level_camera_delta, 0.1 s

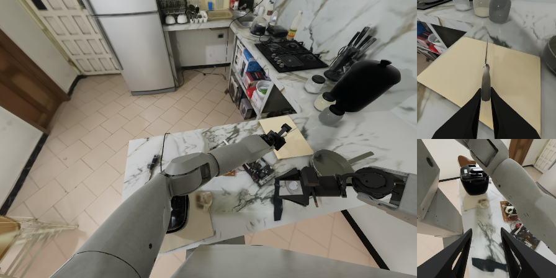R 234 473 126, -82 56 11, 12 -1 99, 54. L 417 691 466, 68 56 48, 57 1 -82, 18. Base. Head 0 56. Camera 734, 0 83 56, 100 0 0

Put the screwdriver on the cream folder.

R500500500500500500502 L502512499500500500482 B500500500
